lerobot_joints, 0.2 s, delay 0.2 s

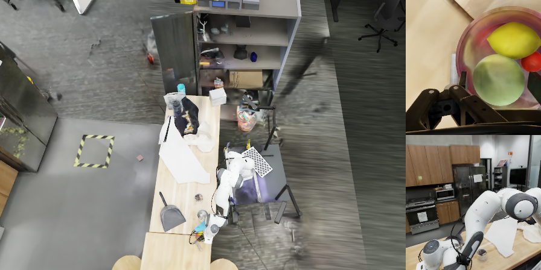R joints 59 38 -2 -103 -26 148 -44, 401 567 57, 29 1 -96, -81 -53 -25, 72. Camera 425 956 2787, -5 -46 -89, -99 11 -1
{"j1.pos": 58.6, "j2.pos": 38.0, "j3.pos": -1.9, "j4.pos": -102.6, "j5.pos": -25.8, "j6.pos": 148.3, "j7.pos": -44.1, "grip.pos": 82}

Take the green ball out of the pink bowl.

{"j1.pos": 57.5, "j2.pos": 39.2, "j3.pos": -1.2, "j4.pos": -102.4, "j5.pos": -25.3, "j6.pos": 149.8, "j7.pos": -45.7, "grip.pos": 82}
